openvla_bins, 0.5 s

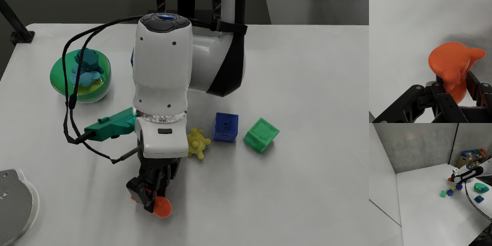R -60 158 483, -10 87 48, 53 -36 77, 36. Camera 556, 0 -46 -89

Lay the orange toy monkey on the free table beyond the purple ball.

128 130 132 128 128 128 0
